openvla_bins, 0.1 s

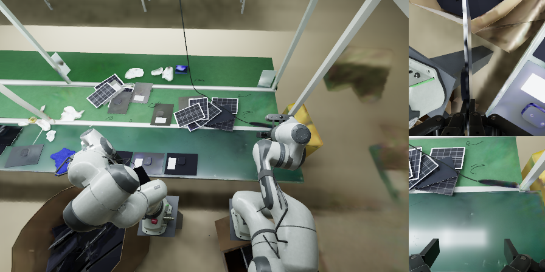R 341 -2 972, 3 0 100, 100 5 -3, 88. L -477 228 1113, 27 70 66, -36 -56 74, 5. Camera 1265, -1 -48 -88

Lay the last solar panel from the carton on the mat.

128 128 128 128 128 128 255 138 121 129 125 130 130 0
